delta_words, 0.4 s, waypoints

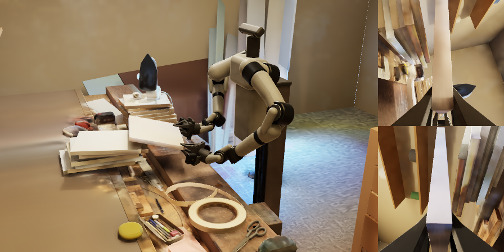R -72 724 1964, -87 -23 -43, -24 97 -3, 18. L -30 726 1722, -86 -20 47, 24 -97 4, 18. Camera 913, 0 34 94, 100 0 0

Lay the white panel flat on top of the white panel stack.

R left 85 up 19 near 23 tipaway 1 cw 3 tipright 6 close 18 L left 97 up 19 near 27 tipaway 1 cw 3 tipright 6 close 18
